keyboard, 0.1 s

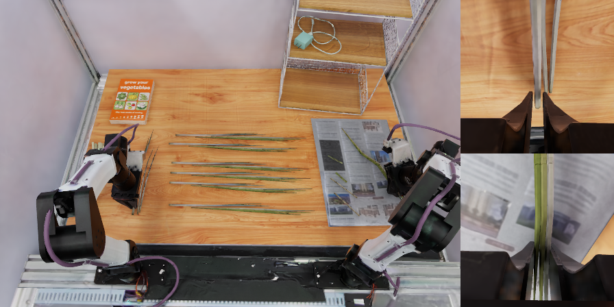R 485 929 412, -16 90 40, 93 0 38, 13. L -314 932 369, 3 100 7, 100 -3 -7, 6. Camera 960, -2 86 50, 100 2 0

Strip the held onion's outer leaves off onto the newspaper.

R> x2 L> x2
